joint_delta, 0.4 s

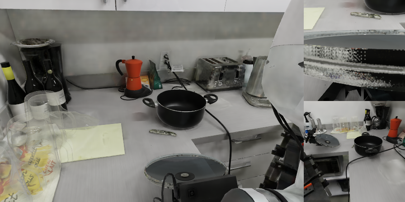R joints 46 54 15 -113 -83 97 -12, 405 298 36, 72 -59 -36, -64 -77 -1, 47. Camera 254 653 509, 56 -69 -47, -77 -64 2

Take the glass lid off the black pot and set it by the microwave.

R498498501497502502498460
